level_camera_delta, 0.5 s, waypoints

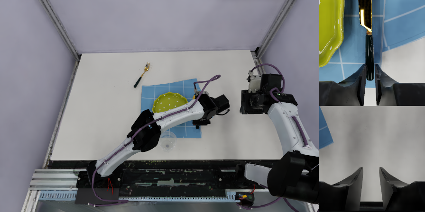R 363 730 391, 0 86 51, 100 0 0, 30. L 161 828 376, -2 92 40, 100 2 -1, 14. Camera 860, -3 87 50, 100 3 0

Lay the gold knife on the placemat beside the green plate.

R500500500500500500499 L499511499500500499512
